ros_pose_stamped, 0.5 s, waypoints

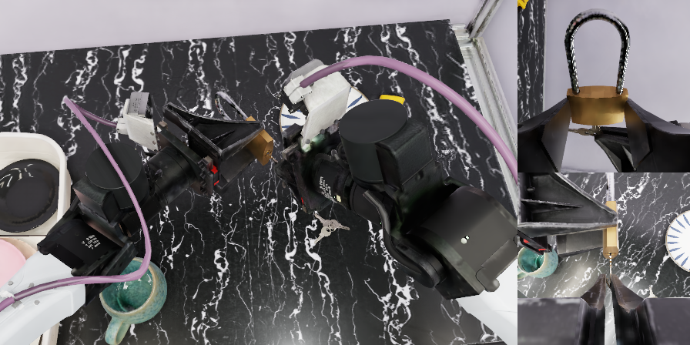R 302 -80 320, 67 54 -50, 57 -81 -12, 6. L 351 -38 306, 68 -73 -13, 9 -10 99, 57. Camera 55 -33 847, 41 -2 -91, -9 -100 -1
right_pose: {position: {x: 0.3023, y: -0.0796, z: 0.3203}, orientation: {x: -0.836, y: -0.232, z: -0.456, w: 0.199}}
right_gripper: {position: 0.0057}
left_pose: {position: {x: 0.3510, y: -0.0381, z: 0.3059}, orientation: {x: 0.700, y: 0.276, z: 0.241, w: 0.613}}
left_gripper: {position: 0.0569}

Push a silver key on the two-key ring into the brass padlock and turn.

right_pose: {position: {x: 0.3069, y: -0.0800, z: 0.3229}, orientation: {x: -0.830, y: -0.214, z: -0.475, w: 0.198}}
right_gripper: {position: 0.0000}
left_pose: {position: {x: 0.3328, y: -0.0544, z: 0.3094}, orientation: {x: 0.704, y: 0.254, z: 0.221, w: 0.626}}
left_gripper: {position: 0.0160}
